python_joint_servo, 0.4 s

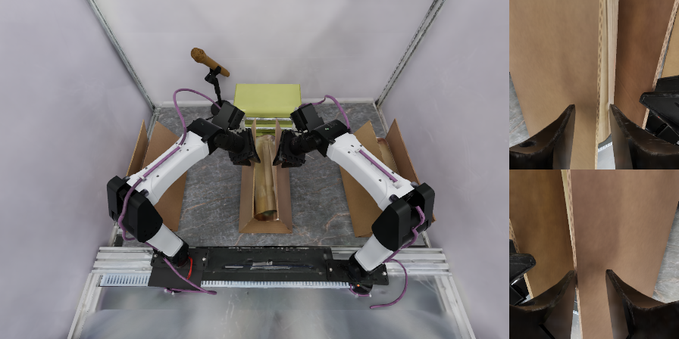R joints 33 99 92 -52 -13 40, 308 -27 189, 29 47 -83, 4 -88 -48, 31. L joints -30 93 86 -51 11 -42, 308 64 193, 35 -43 -83, 6 -87 48, 31. Camera -98 6 853, 49 7 -87, 8 -100 -3
right.servo_j([0.574, 1.734, 1.604, -0.900, -0.224, 0.690])
right.gripper.move(0.031)
left.servo_j([-0.525, 1.618, 1.495, -0.890, 0.199, -0.726])
left.gripper.move(0.031)

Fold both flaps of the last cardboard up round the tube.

right.servo_j([0.484, 1.666, 1.720, -1.078, -0.261, 0.606])
right.gripper.move(0.039)
left.servo_j([-0.428, 1.551, 1.602, -1.067, 0.241, -0.637])
left.gripper.move(0.039)
